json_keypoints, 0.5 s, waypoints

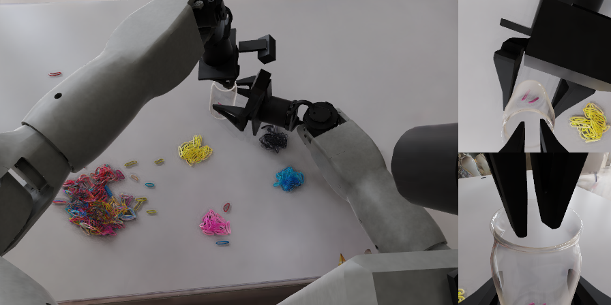R 599 77 57, 42 89 -18, 90 -43 0, 54. L 595 73 129, -4 -28 -96, -99 10 1, 12. Camera 98 165 938, 39 -10 -92, -7 -99 7
{"right": {"points": [548.7, -29.4, 79.0, 565.6, 93.0, 57.0, 632.3, 61.6, 57.0]}, "left": {"points": [599.9, 106.7, 244.4, 579.2, 74.8, 129.4, 611.4, 71.4, 129.1]}}

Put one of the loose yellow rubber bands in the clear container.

{"right": {"points": [547.8, -30.4, 77.9, 566.7, 91.1, 55.3, 629.7, 61.1, 55.0]}, "left": {"points": [557.6, 135.4, 270.6, 539.0, 108.9, 153.9, 570.5, 106.1, 153.9]}}
